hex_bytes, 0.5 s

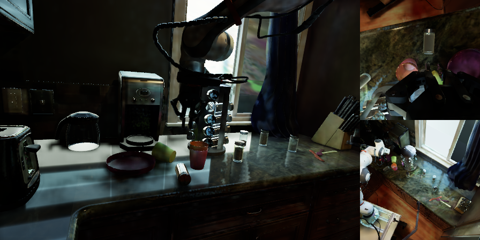R 36 157 716, -1 100 -3, -99 -1 -16, 20. Camera 349, 1 19 98, 100 -7 0

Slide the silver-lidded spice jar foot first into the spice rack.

92C84898082F3C77E737F
